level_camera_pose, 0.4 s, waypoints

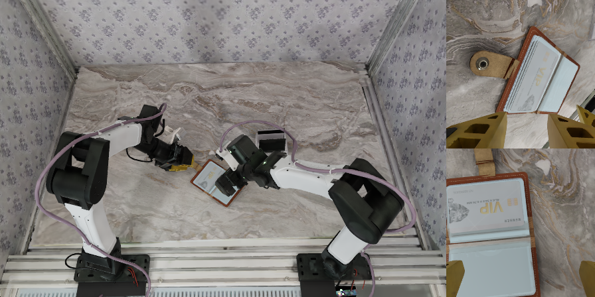R 24 909 434, -37 85 37, 68 -3 73, 91. L -116 911 460, 69 71 -10, 71 -70 -7, 29. Camera 970, -1 87 50, 100 1 0
R506727359463585537568497573091 L471728365569571490571430493029

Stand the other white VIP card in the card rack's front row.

R498734358456582536563499578091 L471728365569571490571430493028
